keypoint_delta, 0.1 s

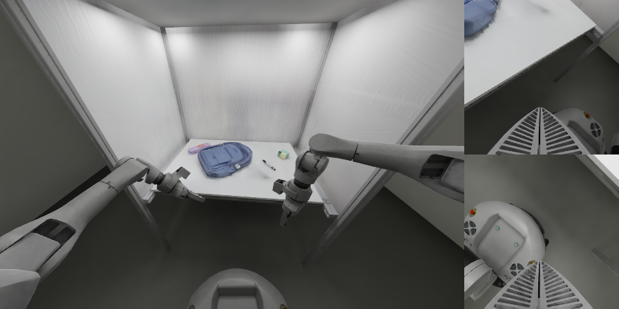R 234 602 321, -11 99 -12, 75 16 64, 0. L -163 595 452, 65 75 12, 57 -39 -73, 0. Base. Camera 675, 0 55 83, 100 0 0

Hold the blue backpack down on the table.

R501491508501500503501500503 L498500501500500500500500500
